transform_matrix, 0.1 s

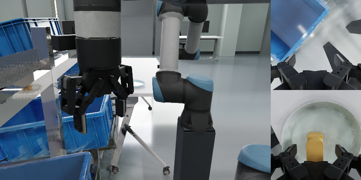R 44 -844 31, 0 -1 -100, -28 -96 0, 85. L 339 258 307, 1 1 -100, -67 -74 -1, 85. Camera 273 609 489, 1 -95 -32, -100 -1 0
right matrix: 0.961 -0.276 0.001 0.044 -0.276 -0.961 -0.005 -0.844 0.003 0.005 -1.000 0.031; gripper: 0.085
left matrix: 0.740 -0.673 0.008 0.339 -0.673 -0.740 0.007 0.258 0.001 -0.010 -1.000 0.307; gripper: 0.085

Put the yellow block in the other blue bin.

right matrix: 0.961 -0.278 0.002 0.044 -0.278 -0.961 -0.002 -0.843 0.002 0.001 -1.000 0.030; gripper: 0.081
